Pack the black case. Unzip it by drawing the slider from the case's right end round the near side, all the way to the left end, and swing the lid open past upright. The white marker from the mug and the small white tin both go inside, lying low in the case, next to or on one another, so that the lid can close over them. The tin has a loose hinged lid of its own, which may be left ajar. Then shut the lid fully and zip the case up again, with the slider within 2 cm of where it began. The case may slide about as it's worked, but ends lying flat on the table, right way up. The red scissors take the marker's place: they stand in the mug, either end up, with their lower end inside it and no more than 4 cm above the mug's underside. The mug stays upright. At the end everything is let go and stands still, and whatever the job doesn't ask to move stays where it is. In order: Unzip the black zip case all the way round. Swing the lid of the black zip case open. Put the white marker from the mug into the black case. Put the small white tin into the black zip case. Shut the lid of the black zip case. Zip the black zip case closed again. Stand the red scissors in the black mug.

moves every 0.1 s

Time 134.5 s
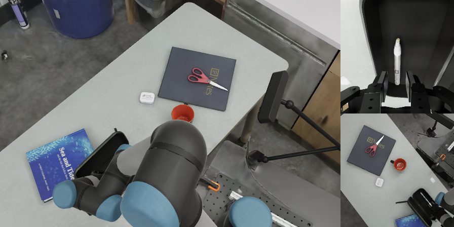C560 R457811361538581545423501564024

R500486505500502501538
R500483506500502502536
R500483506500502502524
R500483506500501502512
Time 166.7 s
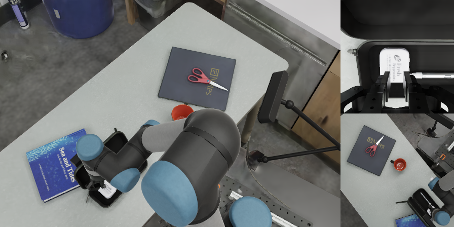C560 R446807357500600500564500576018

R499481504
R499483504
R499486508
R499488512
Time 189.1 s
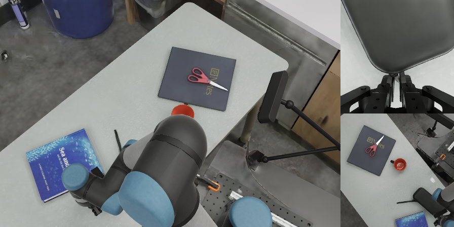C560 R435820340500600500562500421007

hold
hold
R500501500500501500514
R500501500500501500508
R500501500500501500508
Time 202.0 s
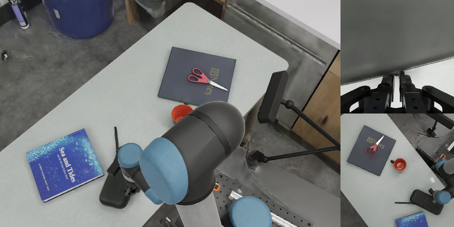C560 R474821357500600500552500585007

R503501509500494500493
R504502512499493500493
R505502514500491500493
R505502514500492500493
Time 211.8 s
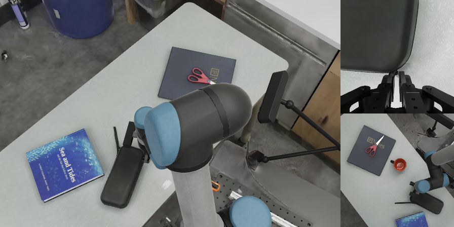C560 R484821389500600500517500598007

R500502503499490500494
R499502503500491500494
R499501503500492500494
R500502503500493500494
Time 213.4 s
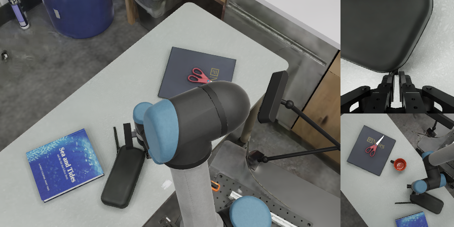C560 R483821393500600501484499599007

R500502499
R500502499
R501502499
R501502499
R501502499
R500502498
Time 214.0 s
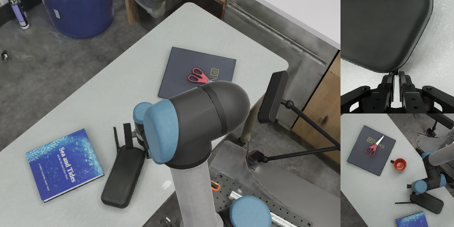C560 R483821393500600501484499599007

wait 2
R501501498
R501501498
R500501498
R500501499
hold
R501501499
R501501498
R500502499
R500502500499498500494
R498502503499491500494
R497501504499485500494
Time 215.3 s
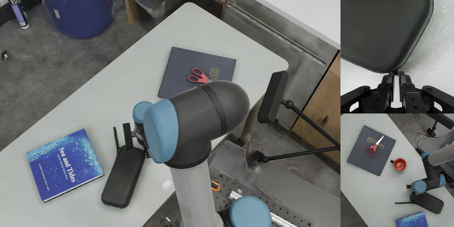C560 R482821394500600500478499598007

R496501505499480500494
R495501505499479500494
R494502506500478500494
R493502506500479500494
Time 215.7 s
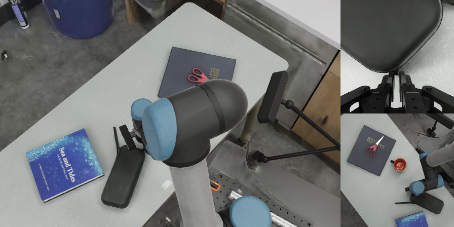C560 R480821396499600500454499589007

R496502503500486500494
R496501502499487499494
R496501502500486499494
R496501502500486499494
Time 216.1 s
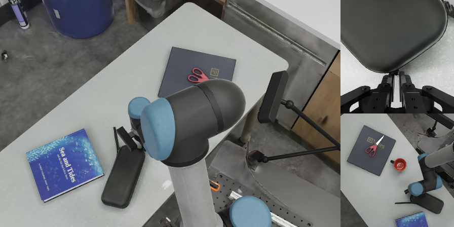C560 R478821397500600500438500579007

R496502502500486500494
R496502502499486500494
R496502502499486500494
R497501501499487500494
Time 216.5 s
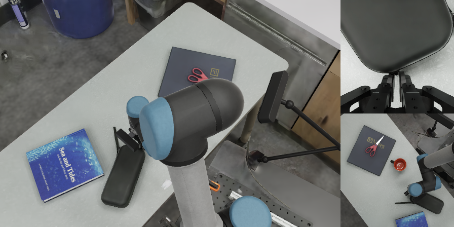C560 R477821398500600500426500567007

R496501501500488500494
R496501501500488500494
R496501501500491500494
R497501500500493500494
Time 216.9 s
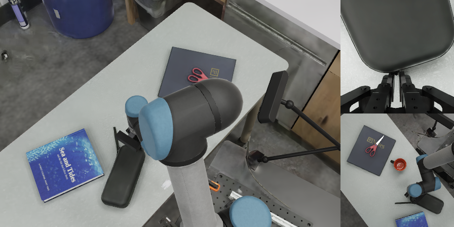C560 R476821399500600500418500557007

R497501500500495500494
R497501500500496500494
R498502501499496500494
R497502500499496500494
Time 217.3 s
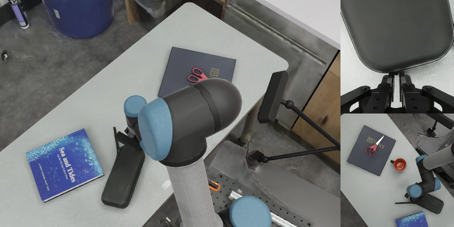C560 R475821399500600500415499552007

R497502500499496500494
R497501500500497500494
R498501500500497499494
R498501500500497499494
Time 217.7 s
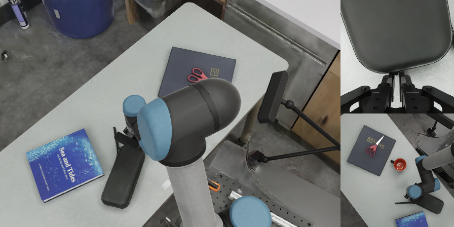C560 R474821399500600500413500549007

R498502500499496500494
R497502500499496500494
R498502500
hold
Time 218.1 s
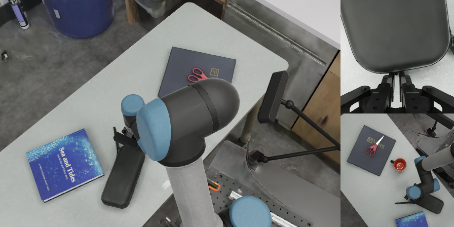C560 R473821400500600500411500545007

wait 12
R500501500500499500494
R499502500
R495502501500494500494
R492502502500490500494
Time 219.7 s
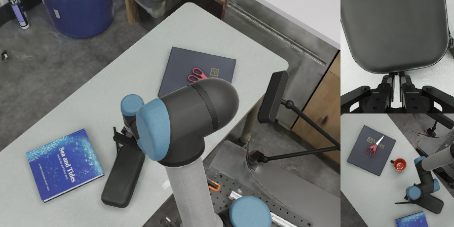C560 R472821400500600500409500541007

R494501501500491500494
R494502501499496500494
R494502501
R493502501
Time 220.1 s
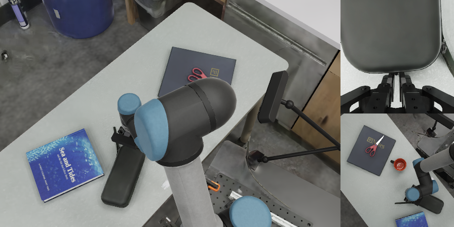C560 R469821401500600500407500536007

R494501500
R494501500
R494501500
R495502500
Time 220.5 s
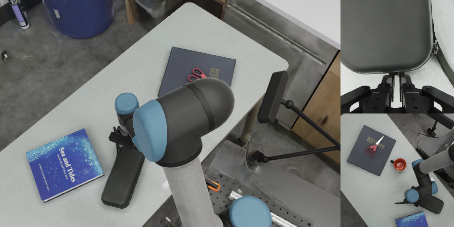C560 R467821401500600500407500536007

R495502500
R495502500
R496502500
R497502500
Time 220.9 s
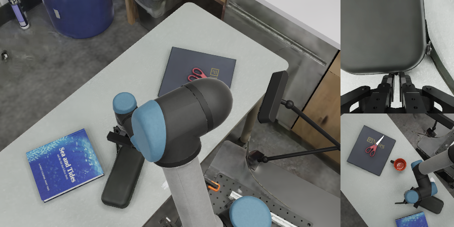C560 R466821402499600500407499536007

R497502500
R497502500
R497502500500499499494
R497502499
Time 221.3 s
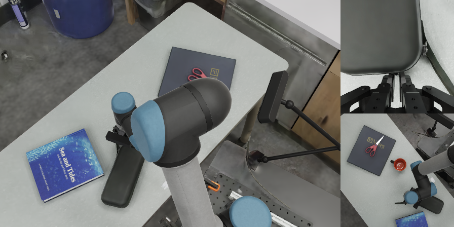C560 R465821402500600500407500536007

R497502499500498500494
R498502499499498500494
R498502499499497500494
R498502499
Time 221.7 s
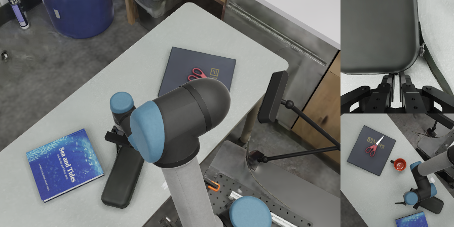C560 R464821402500600500406500533007

R498502499500498500494
R497502500500498500494
R497502500500497500494
R498502499
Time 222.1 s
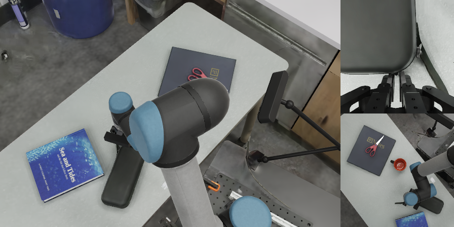C560 R463821403499600501405499531007

R499502499
R500502499
R500502499
R500502498
R500502498
R501502499
R501502499
R501502499
R501502498
R501502498
R501502499
R501502499
R501502499
R501502498499500499514
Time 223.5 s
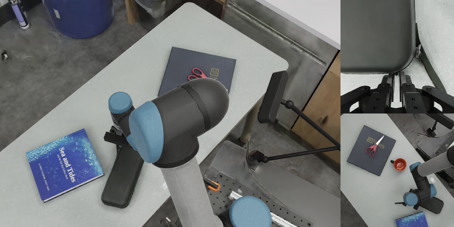C560 R462821403499600501405499530007

R501502498499500499514
R501502499499500500514
hold
hold
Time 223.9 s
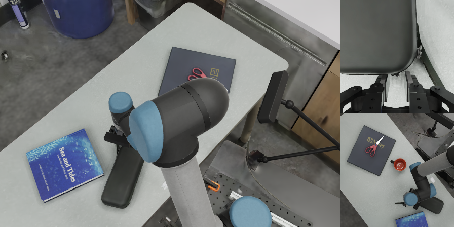C560 R462821402500600500405500530020

hold
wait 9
R500496504
R500492509
R500489511
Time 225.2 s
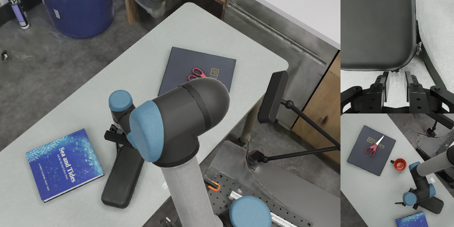C560 R463821403500600499405500530020

R500486508
R500483505
R499481504
R499480504
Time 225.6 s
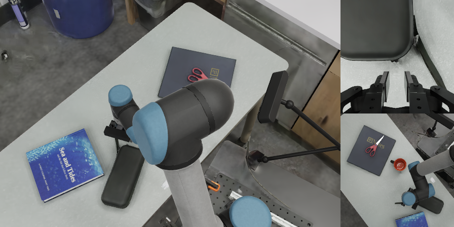C560 R463816405500600499405500530020

R499480504
R500480504
R500485503
R503487506501502499512
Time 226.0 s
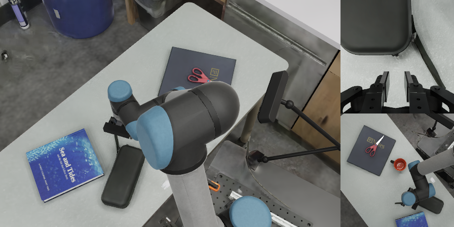C560 R463810406500600499405500530021

R506488509502505499512
R509486511502507498511
R510487511502507499500
R510487511501507498500
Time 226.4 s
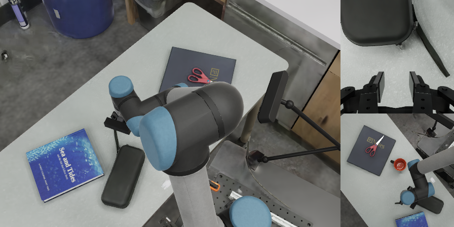C560 R466807408502600500407502536032

R507489510501506499500
R507490510501506498500
R509491511502506499500
R511490512502507498500
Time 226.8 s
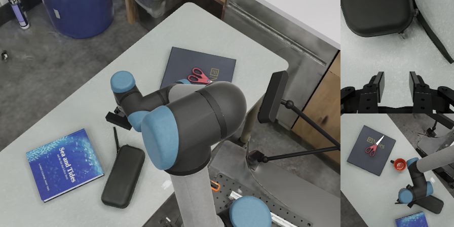C560 R470805412504600500411504544032

R512490512502507498500
R511490512501508498500
R511490513502507498500
R511490513502507499500
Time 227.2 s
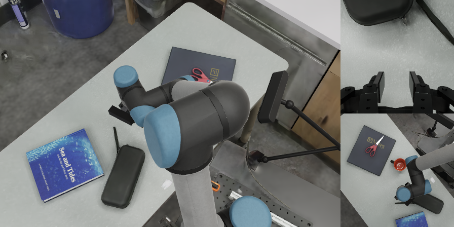C560 R474803415507600501415506552032

R512491513502507498500
R512491513501508498500
R511491513502508498500
R512492513502508498500
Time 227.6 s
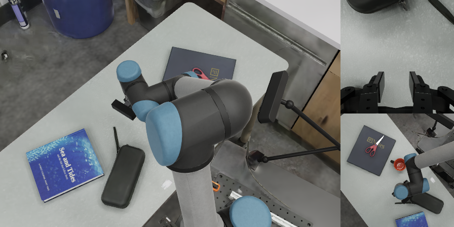C560 R478801419510600501420507560032

R512492512502507498500
R512492513501507498500
R512493512501508498500
R512494513502508498500
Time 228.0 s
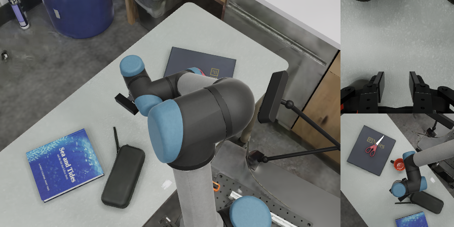C560 R482799423512599501427508567032

R512495513502508498500
R512495513502508498500
R510495511501507498500
R511497510501507498500
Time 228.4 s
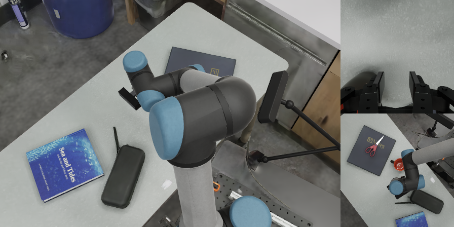C560 R486798427515599501433509574032

R511497511501507498500
R513498513501508498500
R512498513501508498500
R513498513501508498500
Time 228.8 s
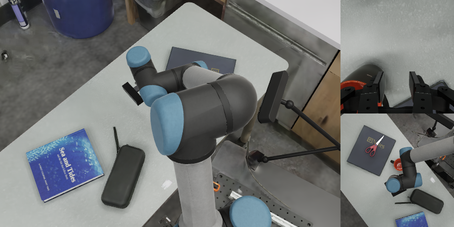C560 R490797431517599500441510580032

R510498510501506498500
R510498510501506498500
R511499510501507498500
R513499512501509498500
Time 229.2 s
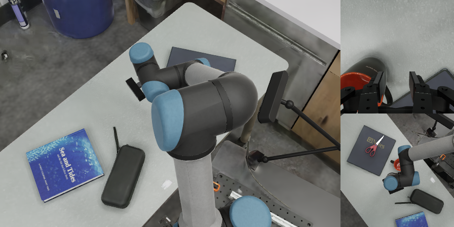C560 R494797434519598500448510585032

R513499513501508497500
R513499513501508497500
R511499511501506498500
R511499510501507498500
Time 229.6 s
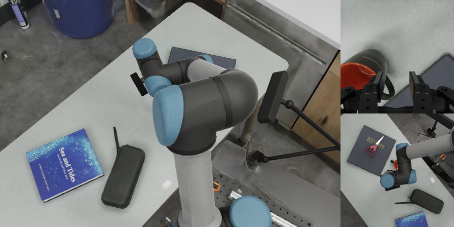C560 R498797438522598499457511589032

R511499511501507498500
R512499512502508498500
R513499513502508498500
R513499512501508498500
